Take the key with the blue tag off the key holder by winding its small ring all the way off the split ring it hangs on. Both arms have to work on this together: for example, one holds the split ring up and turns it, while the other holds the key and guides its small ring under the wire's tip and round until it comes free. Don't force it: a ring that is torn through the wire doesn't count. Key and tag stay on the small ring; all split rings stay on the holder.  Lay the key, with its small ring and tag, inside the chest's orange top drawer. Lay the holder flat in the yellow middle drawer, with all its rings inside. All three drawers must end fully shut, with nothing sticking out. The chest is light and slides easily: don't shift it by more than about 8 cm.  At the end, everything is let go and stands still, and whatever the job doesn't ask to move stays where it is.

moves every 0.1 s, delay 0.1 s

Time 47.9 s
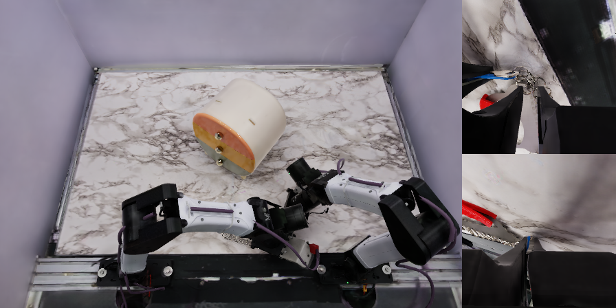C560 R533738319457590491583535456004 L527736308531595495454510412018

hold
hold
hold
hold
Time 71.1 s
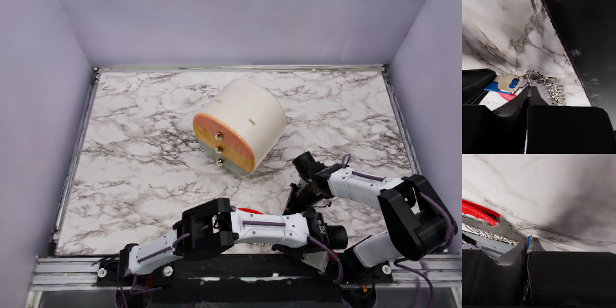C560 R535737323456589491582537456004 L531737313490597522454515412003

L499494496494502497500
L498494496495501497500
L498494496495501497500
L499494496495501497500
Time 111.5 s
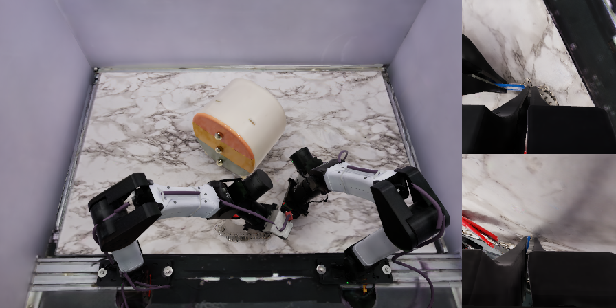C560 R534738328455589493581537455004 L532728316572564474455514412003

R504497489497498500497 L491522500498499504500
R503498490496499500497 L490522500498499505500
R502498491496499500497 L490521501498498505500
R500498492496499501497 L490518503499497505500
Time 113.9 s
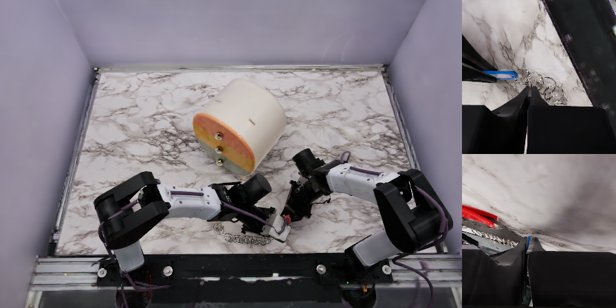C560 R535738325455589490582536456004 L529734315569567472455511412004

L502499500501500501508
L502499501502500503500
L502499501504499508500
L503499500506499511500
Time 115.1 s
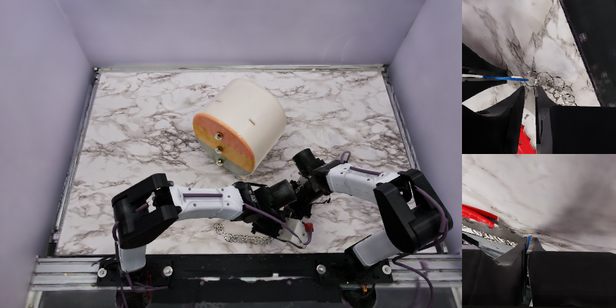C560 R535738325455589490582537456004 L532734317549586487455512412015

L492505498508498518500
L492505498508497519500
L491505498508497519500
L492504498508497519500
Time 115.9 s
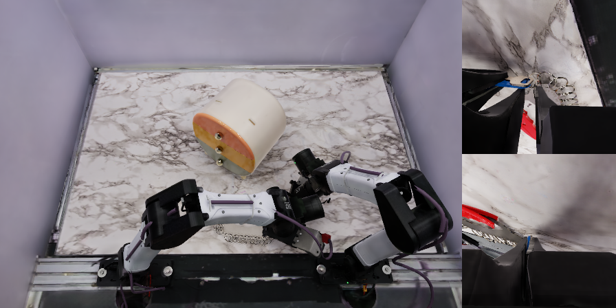C560 R535738325455589491582537456004 L533735317520598503454512412015

L492503496507498516500
L492503495506499514500
L492502495503499510500
L493502494502500506500
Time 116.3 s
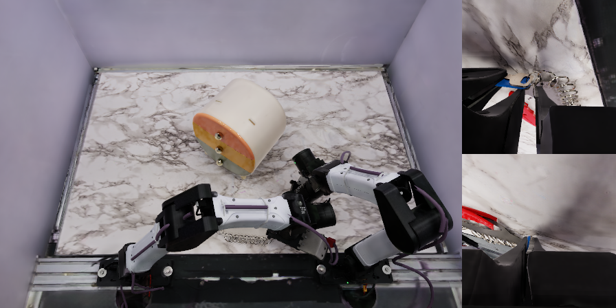C560 R536738325456589491582536456004 L533736318507599510455512412015

L494501495501500504500
L496501495
L497501495
L497501495
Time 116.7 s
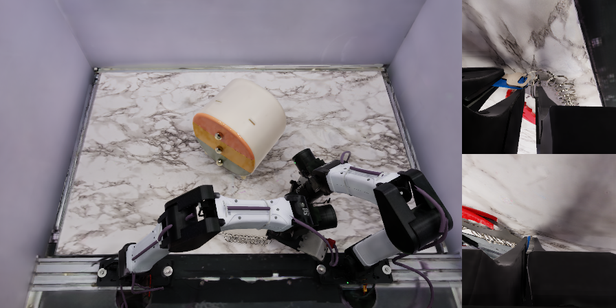C560 R536738325456589491582536456004 L532736317505599511455512412015

L498501497
L499501498
L499501498
hold
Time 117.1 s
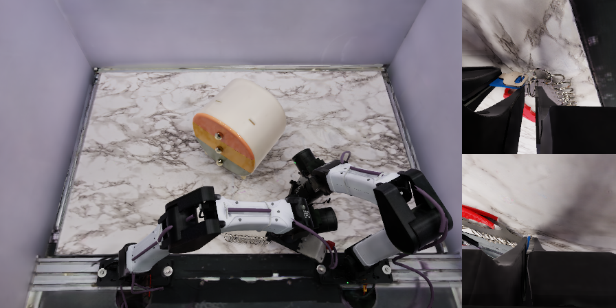C560 R535738325456589491582536456004 L532736317503599512454512412015

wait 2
L502500500
L502500500
L502500500
hold
L501500500499500499495
L501500499499500500495
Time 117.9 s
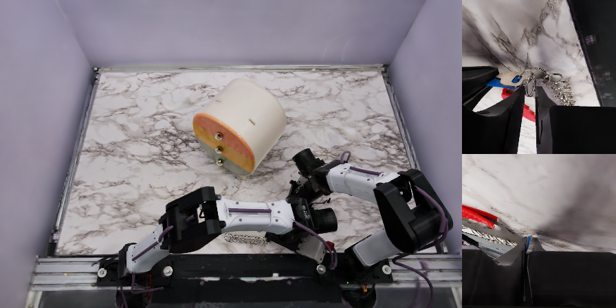C560 R535738325456589491582536456004 L531736316502599512454512412014

L500500499499500500495
L500500499499500500495
L500500499499500500495
L500500499499500500495
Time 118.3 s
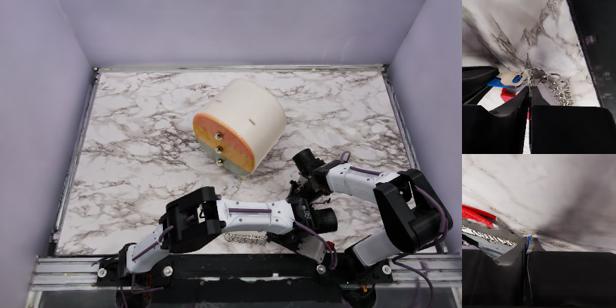C560 R535738325456589490582536456004 L531736316502599512454512412004

hold
hold
hold
L500499500500500500506
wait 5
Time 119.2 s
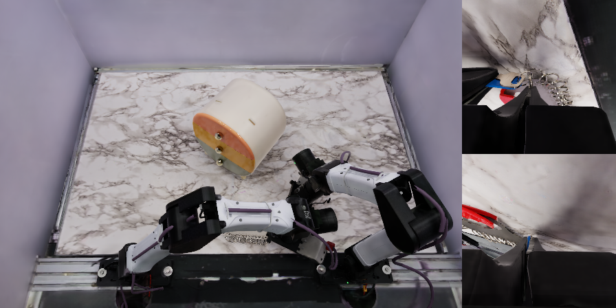C560 R535738325456589490582536456004 L532736316503599511454511412002

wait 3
R500500502
R500500503
R500500505
R500501506
R500500506 L500499501499500498500
R499499505 L500499501498501496500
R498498505 L499498501496501492500
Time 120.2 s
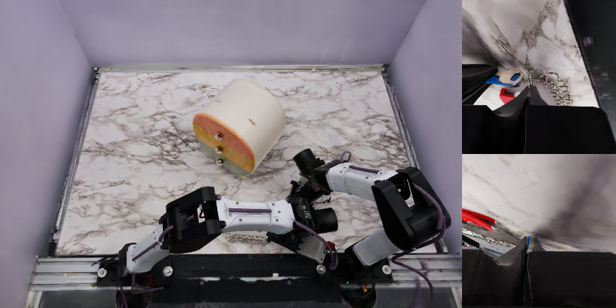C560 R536738325456589489582535454004 L532736316503599511454511412002

R498497505 L498497499495502488500
R498497505 L498495499493502485500
R498498505 L499495499492503484500
R499498505 L502494499492503486500
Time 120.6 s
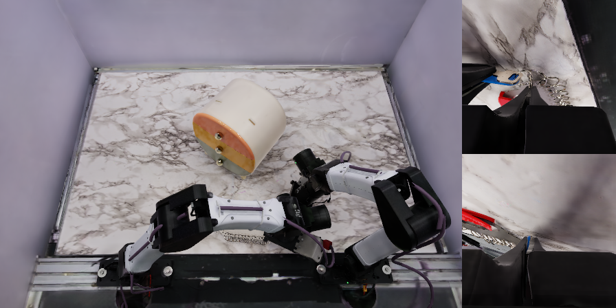C560 R536738325455589489582536454004 L531736316512599508455512411002

R499499504 L501495498493504488500
R500499503 L502495497495503491500
L502496496496503493500
L502495496497503495500
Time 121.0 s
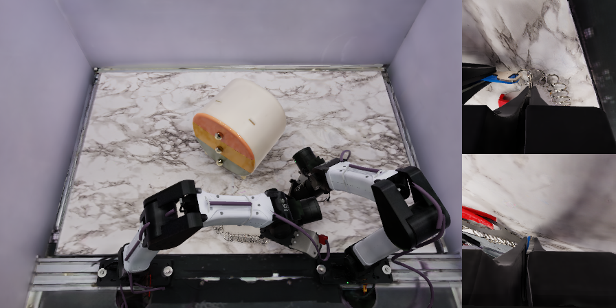C560 R535738326455589490582537456004 L531736317520598503456512411002

L501496495497503496500
L501495496497503496500
L501495496497503496500
L501495496498502497500
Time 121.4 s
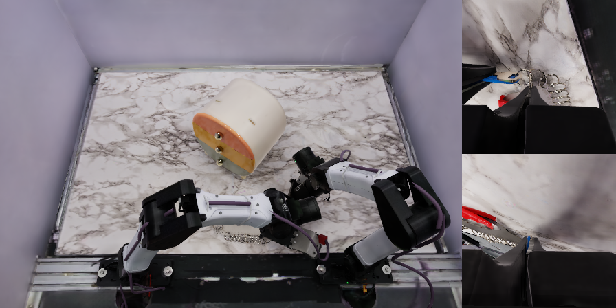C560 R535738326455589490582536456004 L531736317521598502455512411002

L501496496498502498500
L500498497
hold
L498501499
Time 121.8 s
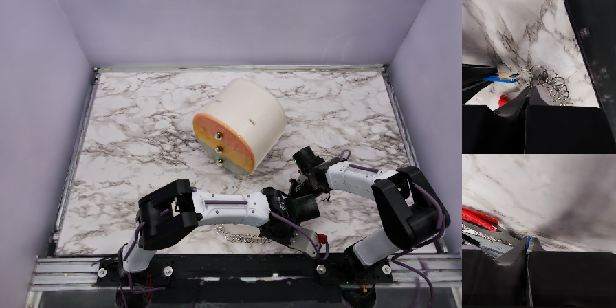C560 R535738326455589490582536456004 L531735316524597500454512412002

L498500499
L498500499
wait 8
L498500500499500499500
L499499500498500497500
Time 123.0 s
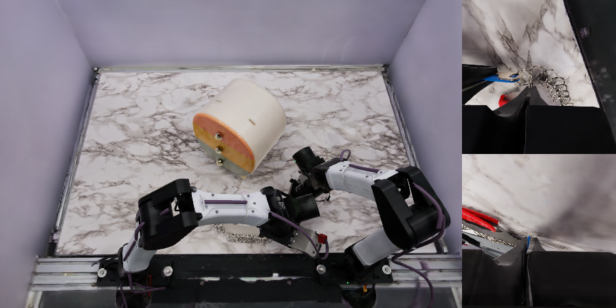C560 R535738326455589490582536456004 L531735316524597500454511412002

R500501500 L499499500497500493500
L500498499495501490500
L501498499493502488500
L503497498492503487500
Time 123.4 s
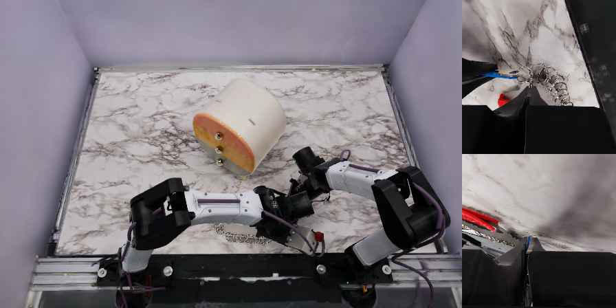C560 R535738327455589490582536455004 L530734316531595498455513411002

L503499497492503487500
R501502499 L503499497492503487500
R502502498 L504500497493503489500
R502502498 L504500497494503490500
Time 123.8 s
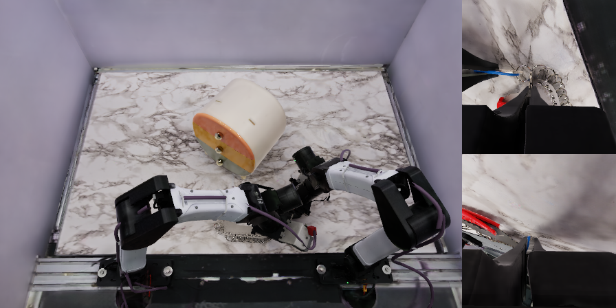C560 R535737327454588491581537455004 L530732317542590492456512411002

R502502498 L503501496496503494500
R502502498 L503501497497502496500
R502502498 L503501498498502498500
R502502498 L502501499
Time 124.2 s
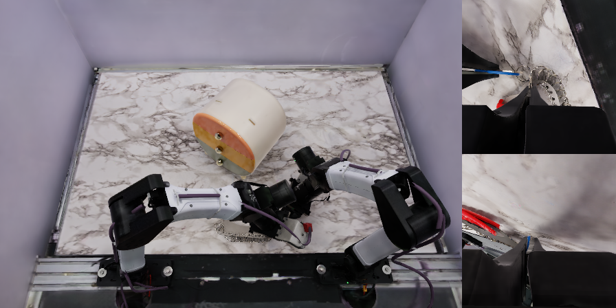C560 R535737327454588491581538455004 L530732317547587488456512411002

R501502498 L502501498
R501502498 L501502498
R501501498 L501502499
R502501499
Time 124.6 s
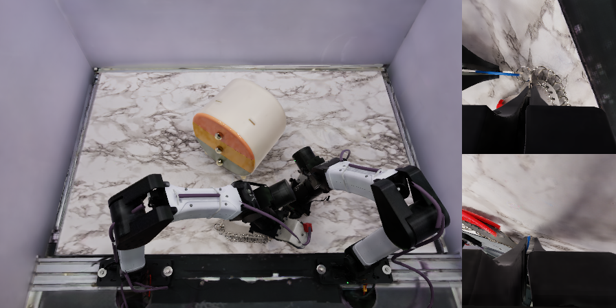C560 R535738327454588491581537456004 L530732316548587487455511411002

hold
hold
hold
hold
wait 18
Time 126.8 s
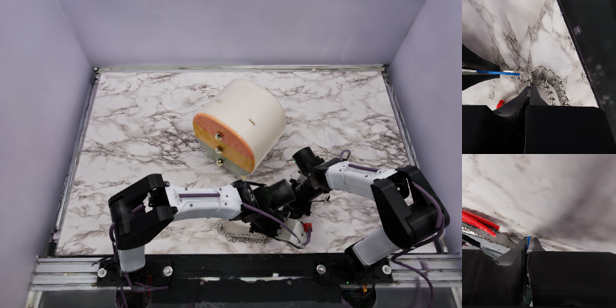C560 R535738327455589490582537456004 L530732316548586486455511412002

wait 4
L500499500500500498500
L499499500499500497500
L499499500497500493500
L500496499495501489500
R499499501 L500493499493502487500
R499499502 L500489498493503485500
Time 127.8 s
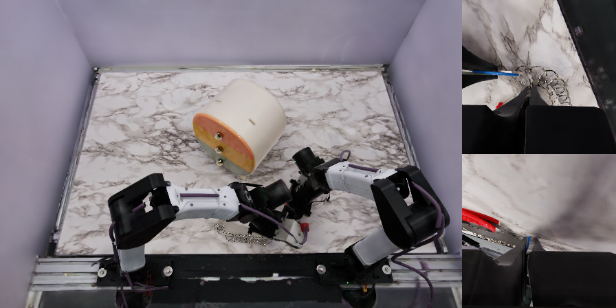C560 R536738326455589490582536456004 L530734316552584484455511411002

R499499502 L501488497493503485500
R499499502 L501489497493503484500
R499499503 L501489496494503486500
R499499503 L501489496495503488500
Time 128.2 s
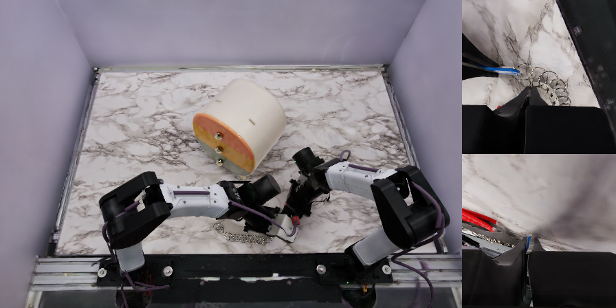C560 R536738326455589490582536456004 L529734317562575478456510411002

R499499503 L502489496497503491500
R499499503 L502489496498502494500
R499499503 L502489497499502495500
R499499502 L501489497499502496500
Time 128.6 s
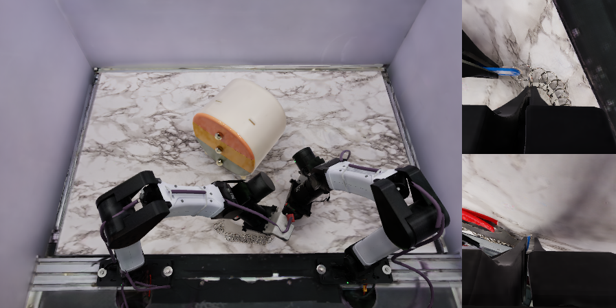C560 R536738326455589490582536456004 L529734317566571475456510411002

R499499502 L501489497499502496500
R499499502 L501490497499501497500
R500499502 L501493498
R500500503 L501496498
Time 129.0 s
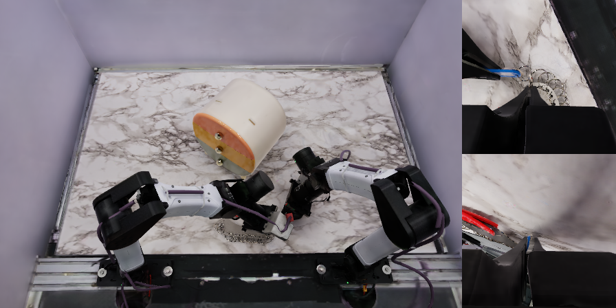C560 R535738326454588490582537456004 L529732317567570475455511411002

R501501502 L500498498
R501501502 L500499498
R501501502 L501499498
R501501502
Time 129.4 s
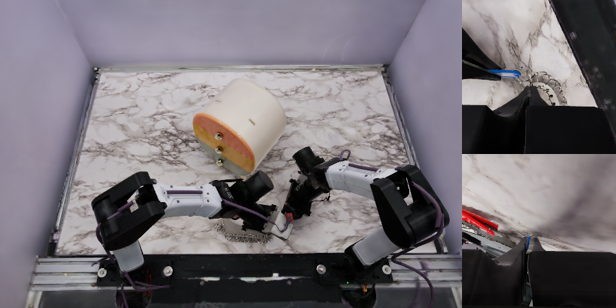C560 R535738326454588489582537456004 L529731317568569474455511411002

R501501502
R501501502
R501501502
R501501502
R501501502
R501501502
R501501502
R501501502
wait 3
R500500502
R499500502
R498500503
R497500503
R496500503
R496499503
R496499503
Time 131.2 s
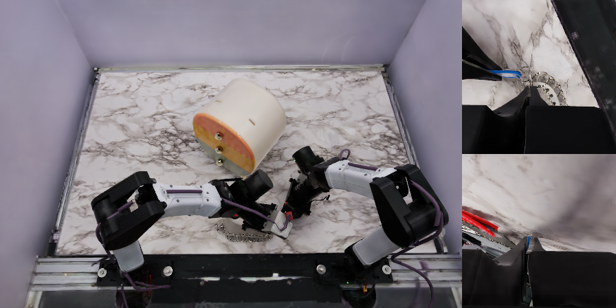C560 R535738327454588489582537456004 L529731317568569475456511411002

R496499503
R496499502
R496499502
R496499502
R496499503
R496499503
R497499503
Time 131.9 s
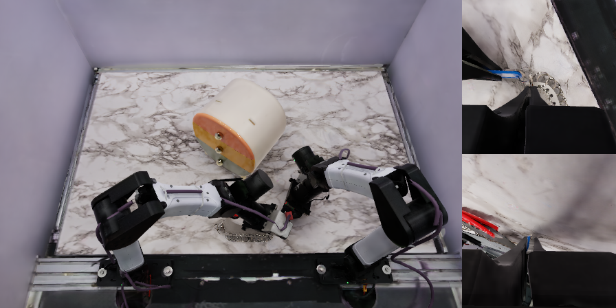C560 R535738327455589489582536456004 L529731317568569475456511411002

R497499503
R498499503
R498499503
R498499503
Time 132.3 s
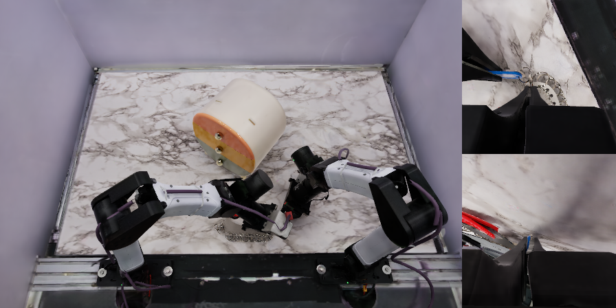C560 R535738327456589489582536455004 L529731317568569475456511411002

R497498503
R498499503
R498499502
R498499502
R498499502
R498499502
R498499502
R498499502
R498499502
R498499502
R498499501
R498499501 L500500500500500500508
R498499502
R499499502
R499499502
R498499501
R498499501
R498499501
R499499502
R499499501
R499499501
R499499501
R499499501
R499499501
R499499501
R499499501
R499499501 L500499500499501498500
L500499500498501496500
L500499500497501492500
L499499500495502488500
L499498500493502485500
L500496499492503483500
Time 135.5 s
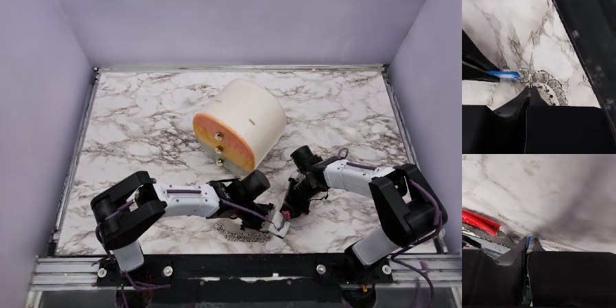C560 R534738328456589490582536456004 L529732317570567474456512411002

R500499498 L501495498492503485500
R500499498 L502494497493504486500
R500499497 L502494497495504490500
R500499497 L502495496496503492500
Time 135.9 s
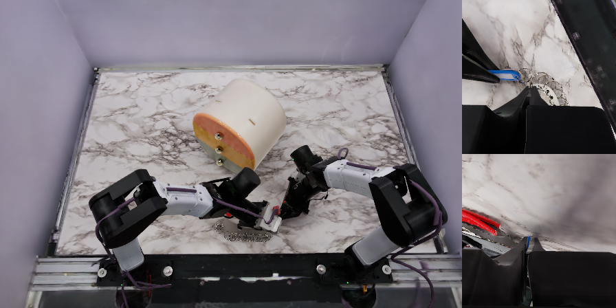C560 R534738328455589491582537456004 L528732318577557471458511410002

R500499497 L502496496497503494500
R500499497 L502497496497503494500
R500499498 L502497496497503495500
L502497497498503495500
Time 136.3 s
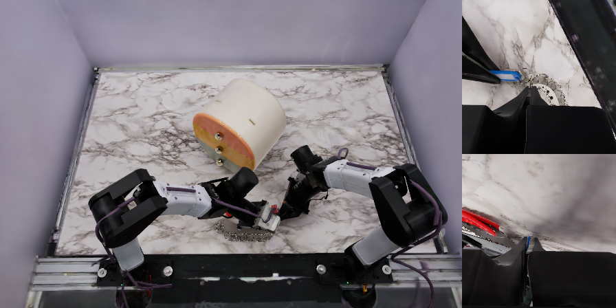C560 R534738328455589490582537456004 L528731318578554470458511410002

L502498498499503497500
L502499498499502498500
L502499499
hold
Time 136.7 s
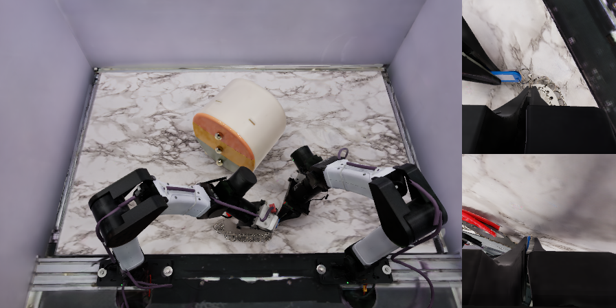C560 R534738327455589489582536456004 L528731317579551467456510411002

R500500502
R499500502
R500500502
L501499501
R500501502 L501498501
R500501501 L501497501
L501496501
R501501501 L501496501
L501496501
L501496501
L501496501
L501496501
L501496501
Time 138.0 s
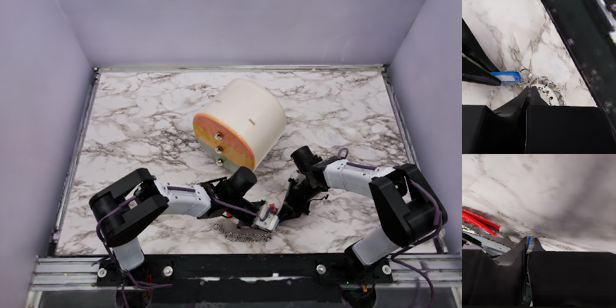C560 R534738327455589489582536455004 L528731317579551466456510411002

L501496501
L501497500
L501497500
L501497500
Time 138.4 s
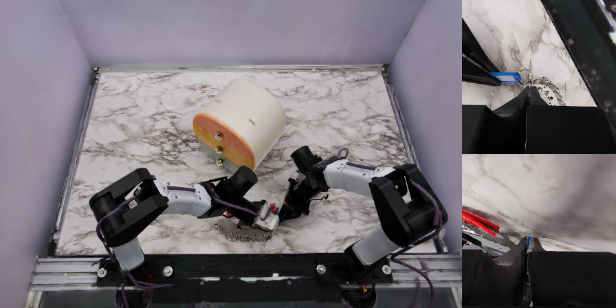C560 R534738327455589489582536456004 L528731317579551466456509411002

R501501500501500500508 L501497500502500500500
L501498500503500502500
L501499500504499505500
R502501499 L501501500506499508500
R503501500 L500503501507498510500
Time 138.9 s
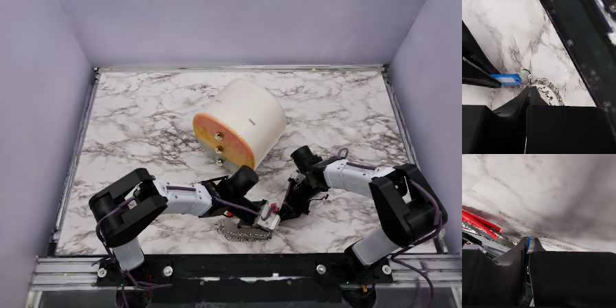C560 R534737327455588489582537456004 L529730317578553466455509411003

R503502499 L499505502508497511500
R503501499 L498507502508497512500
R503501499 L497508503508496513500
R503501499 L497510503509496514500
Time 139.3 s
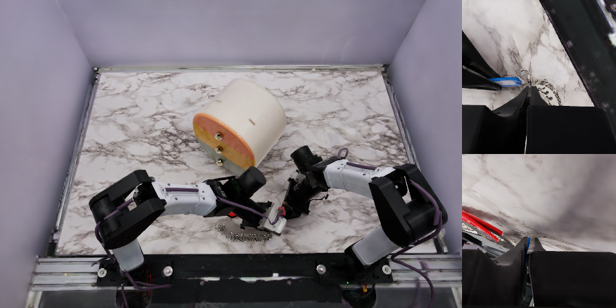C560 R534737327455588489582537456004 L530729316574560468454510412003

R503501499 L496511504509496514500
R503501499 L496512504508497513500
R503501499 L495512504507497512500
R503502499 L495513505506497509500
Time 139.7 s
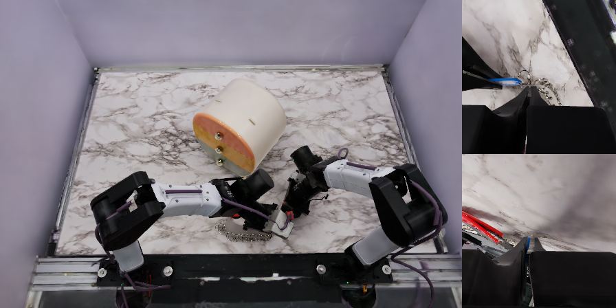C560 R534737327455588489582537456004 L531729316568567472454510412003

R503502499 L495514505505497508500
R503502499 L495514505504497507500
R503502499 L495514505504497506500
R504502498 L495514504503497506500
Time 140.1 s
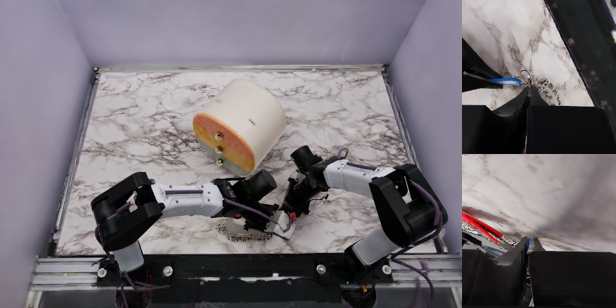C560 R534737327455588489582537456004 L531729316567570474454511412003

R503502498 L495514504503498506500
R503501497 L495513503502498505500
R502501497 L495510503501498504500
R501500496 L494507503501498503500
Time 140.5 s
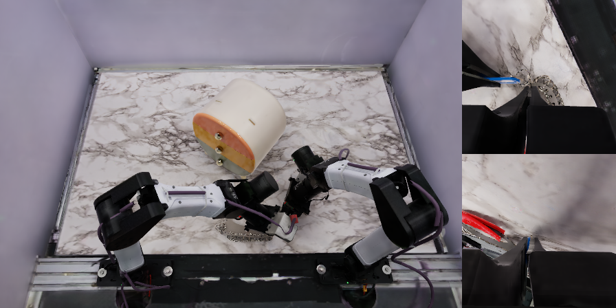C560 R535738328455589491582537456004 L531731316565572476454512412003

R500499496 L495505502
R500499495 L495505501
R500499495 L495505501
R500499495 L495505501
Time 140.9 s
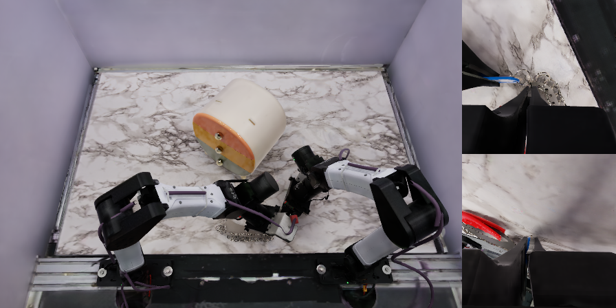C560 R535738328455589492582537456004 L531731317565572477455513412003

R500499495 L495505501
R500499495 L495504501
R500499495 L496504500
R501500495 L496504500
R501500495 L497503500
R501500495 L497502500
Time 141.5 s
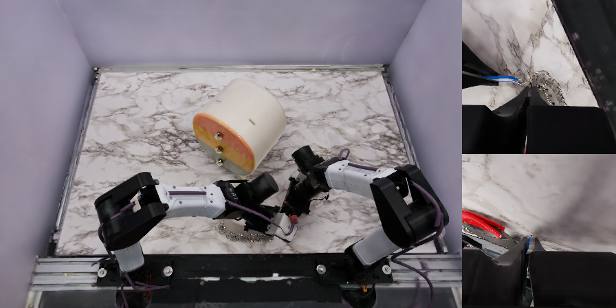C560 R535738328455589492582537456004 L530732317565573477455512412003

R501500496 L498501500
R501500497
R501501498
hold
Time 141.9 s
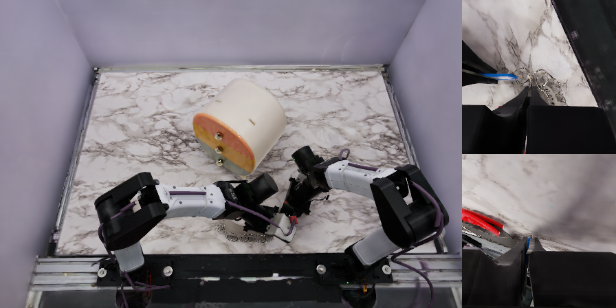C560 R535738328455589491582537456004 L530732316564573477455512412003

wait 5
L500500501499500499500
hold
L500499501498500497500
R499500500 L500498501497500495500
L500497500496501494500
L501494498495502493500
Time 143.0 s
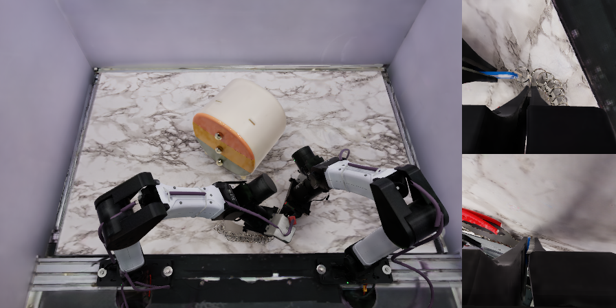C560 R535738327455589490582536456004 L529733317565572477455512411003

L502492498496502492500
R499500501 L502491497496502492500
R499500502 L502490498496502492500
R499500502 L503489498495502491500
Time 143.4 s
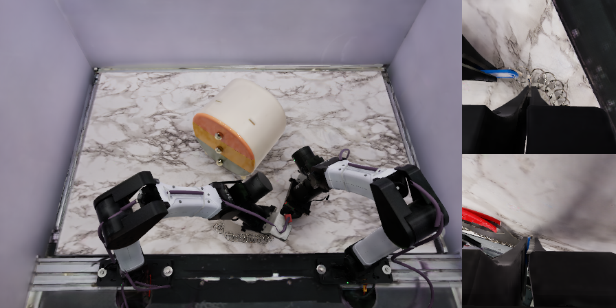C560 R535738327455589490582536456004 L529733317568569475456512411003

R498500502 L503489497496502492500
R498500502 L502489497496502493500
R499500502 L503489497497502494500
R499500503 L503489497498502495500
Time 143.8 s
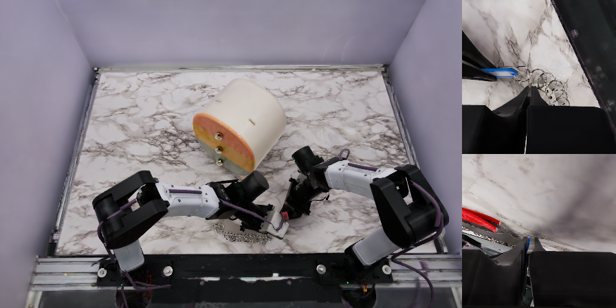C560 R535738327455589490582536456004 L529733317571566473456511411003

R499499503 L503490497498502495500
R498499503 L503489498498502495500
R498499503 L503490498499502496500
R499499503 L503492499499502497500
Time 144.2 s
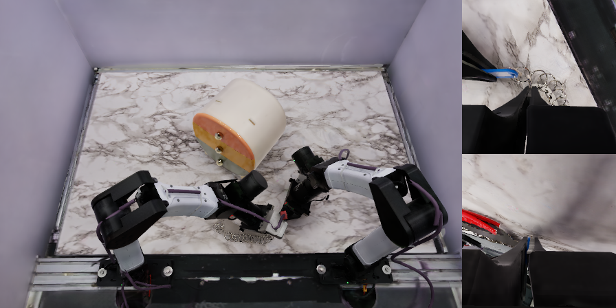C560 R535738327455589490582536455004 L529732317571564472456510411003

R499499502 L503494499
L502496500
L503496500
L502497500
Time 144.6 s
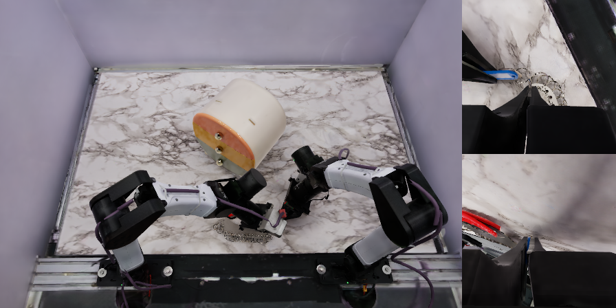C560 R535738327455589490582537455004 L529731317572563471455510411003

L502497501
L502497501
L502498501
L502498501
L502498501
L502498501
L502498501
L502498501
L502499501
